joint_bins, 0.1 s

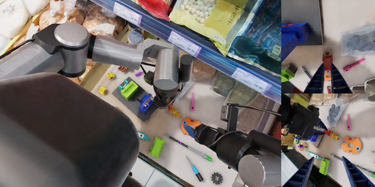R joints -9 -79 17 -121 -94 51 -79, 314 -191 166, 20 58 -79, 35 -80 -49, 65. L joints -79 15 -75 -63 80 68 -52, 379 -79 58, -3 -16 -99, 98 -18 0, 12. Camera 112 -112 886, 28 18 -94, 54 -84 0

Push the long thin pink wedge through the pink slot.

128 128 128 128 128 128 128 163 127 130 128 125 128 129 127 0
